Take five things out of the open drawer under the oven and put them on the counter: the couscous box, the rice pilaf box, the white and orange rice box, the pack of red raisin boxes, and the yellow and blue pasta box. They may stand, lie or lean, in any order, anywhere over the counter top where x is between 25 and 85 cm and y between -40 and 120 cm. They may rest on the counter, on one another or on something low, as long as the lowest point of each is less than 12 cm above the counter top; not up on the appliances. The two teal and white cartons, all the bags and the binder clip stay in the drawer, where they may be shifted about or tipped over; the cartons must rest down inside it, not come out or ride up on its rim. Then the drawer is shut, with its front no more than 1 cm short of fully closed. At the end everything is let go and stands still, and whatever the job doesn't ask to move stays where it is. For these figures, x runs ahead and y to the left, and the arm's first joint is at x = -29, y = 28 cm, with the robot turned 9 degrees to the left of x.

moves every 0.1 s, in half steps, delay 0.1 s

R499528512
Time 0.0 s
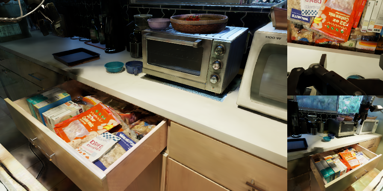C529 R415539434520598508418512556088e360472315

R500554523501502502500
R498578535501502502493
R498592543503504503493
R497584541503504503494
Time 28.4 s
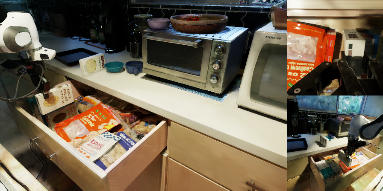C529 R387603437499600499423500564028e374469342

R613406499
R611408497
R609410496
R606426499
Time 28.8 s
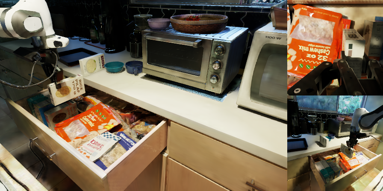C529 R404591437499600499423500564028e373468337

R601438502
R593454504
R594466506
R601476510495498496490
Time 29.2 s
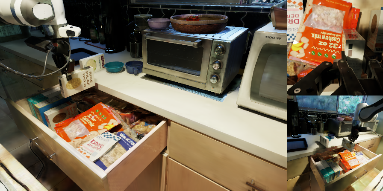C529 R417582437498600501423498564028e374468336

R601486512495498496490
R608496517495498496490
R611502520495498496490
R607506520495498496490
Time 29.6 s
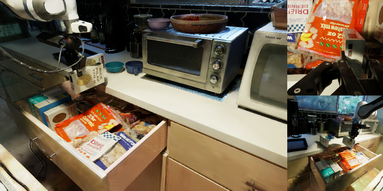C529 R429579438498600501423498564028e378468339

R608508521495500496490
R610508521494500498490
R607508520494498498490
R611508520495498496490
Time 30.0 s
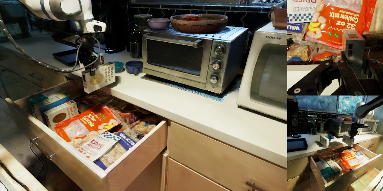C529 R442579440498600502423498564028e384469344

R615508521493498496490
R609508519493498496490
R610508521495498496490
R614510524495498496490
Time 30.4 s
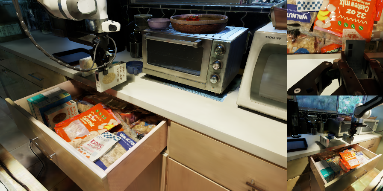C529 R456580443498600501423498564028e392471350

R608510523495498496490
R601514533493498496490
R590516541492500498490
R579518544492500498490
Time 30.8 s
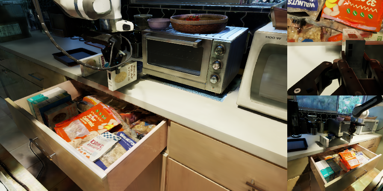C529 R468580446498600502423498564028e399474355

R568518538495498496490
R558522529495498496490
R548524520493498496490
R542524514493500496490
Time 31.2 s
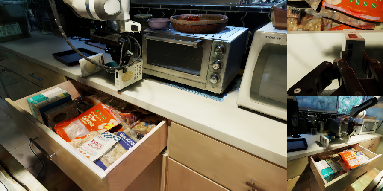C529 R474582452498600502423497564028e405478361

R538522511493500496490
R535520510493500494490
R532522505493500494490
R527524501493500494490
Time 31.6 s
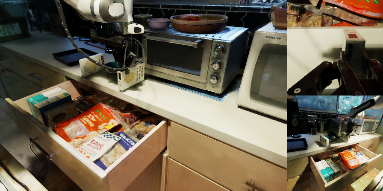C529 R476585454497600501423497563028e408480363

R525526501495500494490
R525520501495500494490
R525516501495500494490
R525512501496500493490
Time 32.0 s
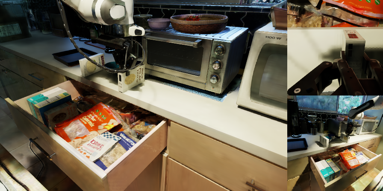C529 R476587454497600500423497563028e409481364

R525510501496500493490
R525508501496500493490
R525508501496500493490
R520508502497502495490
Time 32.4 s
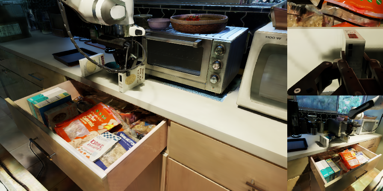C529 R477587454498600500422498563028e409481364

R516508503
R510506503
R504506501
R500504500
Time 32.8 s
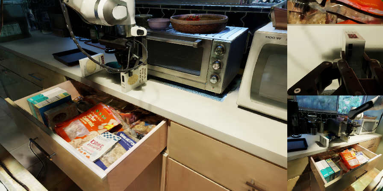C529 R480587454499600499422500563028e410482365

R498504499
R498504499
R498504499
R498504499
R498504499
R498504499
R498504499
R498504499
R498504499500500500518
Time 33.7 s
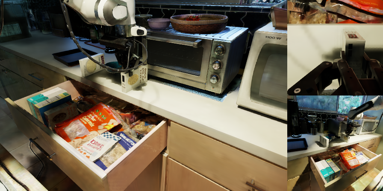C529 R480587454499600499423500563028e410482366

R498504499500500500518
R498504499500500500518
R498502499500500500511
R499496498
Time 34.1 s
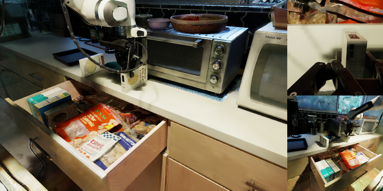C529 R480589455499600498423500564045e410483366

R499490498
R499490498
R497490497
R497490497
R497490497
R497494495
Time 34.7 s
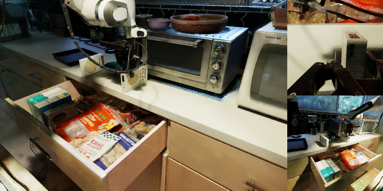C529 R480589455499600499423500564046e411483366

R497498495
R489472487
R483446479
R456438479
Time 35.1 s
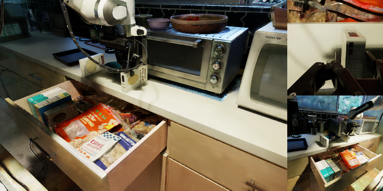C529 R480587455500600499423501564046e409482365

R430442482500502500500
R405466489502504499500
R388486497
R398500500504504499500
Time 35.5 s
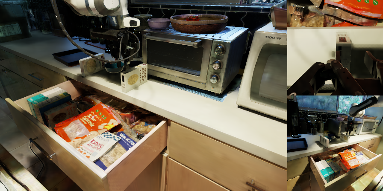C529 R472578454502600499423502564046e404478361

R405510504504504499500
R407518504507506498500
R418518503507506498500
R417528505507506498500
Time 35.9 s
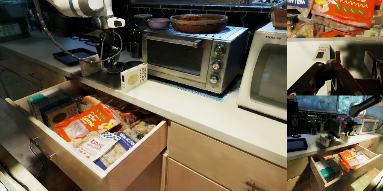C529 R458579455503600500424502565046e397474357

R416536503507506498500
R426536504507506498500
R429548502507506496500
R435556502506506495500
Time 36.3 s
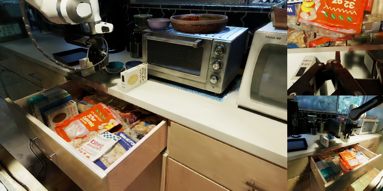C529 R446585456504600502426501567046e393473356

R444556500506504495500
R446562501506504495505
R449568502506504495505
R456564502506506495500
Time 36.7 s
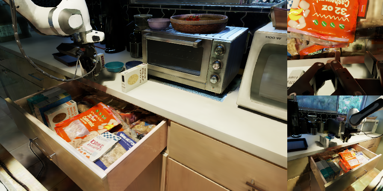C529 R437593456506600504427501569049e391473356

R453570505505506497500
R452578509505506497500
R457574511505504497500
R455578512505504497500
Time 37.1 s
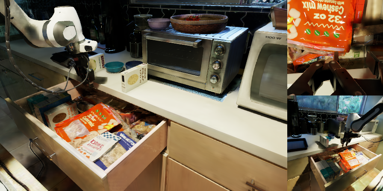C529 R430603455509599506429502571051e391473357

R452582513505504497500
R454574514504506499500
R459570513504506499500
R465562513504504499500
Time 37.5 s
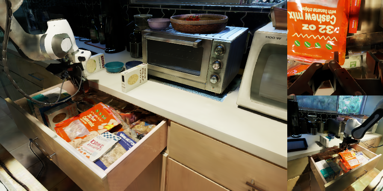C529 R423613455511599508430502572051e393475362

R474556511504504499500
R480548511
R487538511
R490532512504504499500
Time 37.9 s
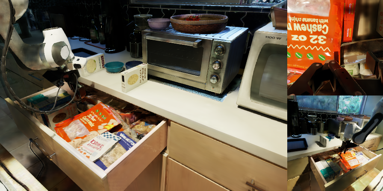C529 R418621456512599509431502573051e394477366

R490528512
R491526510
R491526510
R491526510
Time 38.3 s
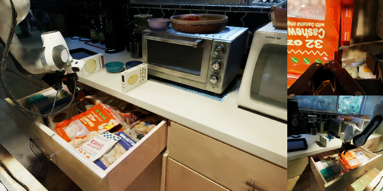C529 R416624456512599510432501573051e394478368

R493526510
R495522509
R500518508
R502512509
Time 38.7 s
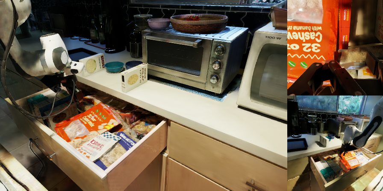C529 R415626456512599510432501573051e394479370

R504510509
R504510509
R504510509
R502508509
R502506509
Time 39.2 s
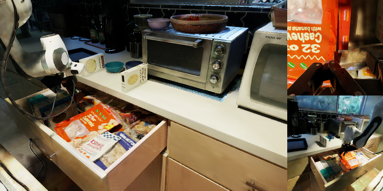C529 R415627456512599510432501574051e395479370

R502504509
R502500509
R502500507
hold
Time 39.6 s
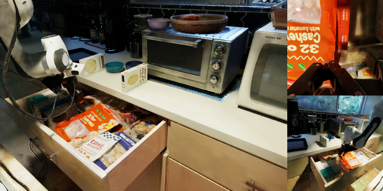C529 R415627457512599511433500574051e395480371

hold
hold
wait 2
R501520498
R501542498
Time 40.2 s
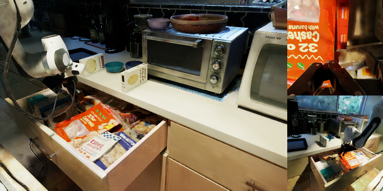C529 R415627458512599511432500574051e395481372

R500562500
R499574502
R507566498
R515552492
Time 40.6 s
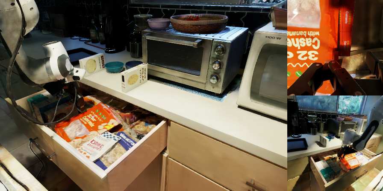C529 R415635456513599510432501574051e397484376

R518536489
R518526489
R510524495
R503530497
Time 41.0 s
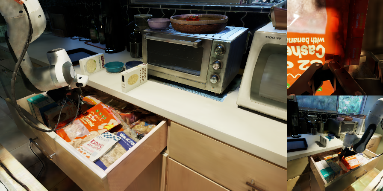C529 R418641455512599510432501574051e398487380

R501534496
R502536494
R505530491498502499460
R506520493498502499460
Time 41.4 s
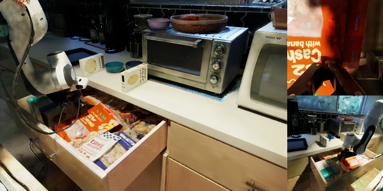C529 R417644455512599511432501574050e398489382

R507510496500502500460
R502508499500500500462
R501508498500500500465
R502508499500500500465
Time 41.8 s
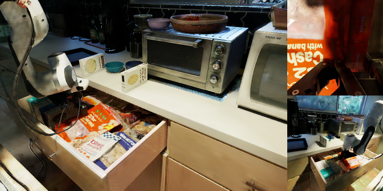C529 R418645454513599510433501574035e398490383

R501508498501500502465
R501508498
R501508498
R501508498
R501508498
R485502508
R472496519
R464470523
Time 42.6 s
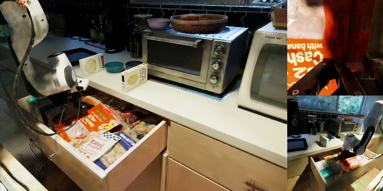C529 R418645455513599510433501574035e398490383

R459444528
R467406520
R483374510
R495348496
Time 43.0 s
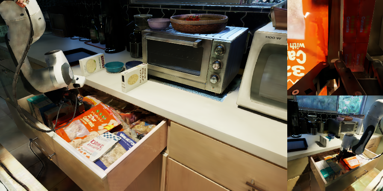C529 R412642459512599512433499574035e396488382

R502338486
R499342475
R493352467
R490392464
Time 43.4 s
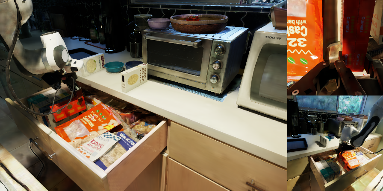C529 R413622463513598512434499575035e394480371

R488432463
R490464464
R491480466495498503490
R492484469
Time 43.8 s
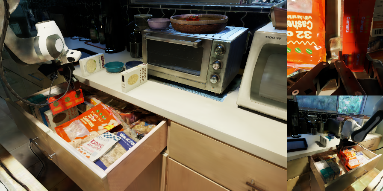C529 R413613462513598512434500575035e390476364

R491480473
R492478479
R494480484
R496486491
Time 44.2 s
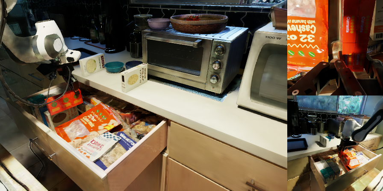C529 R412612460512599511433500575035e390475362

R499494496
hold
R501506502
R501506504
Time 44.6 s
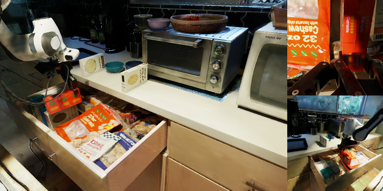C529 R412611458512599511433500574035e388474360

R500506506
R500504506
R500504506
R500504506
R500504506
R500504506
R500504506
R502502507
R502500509
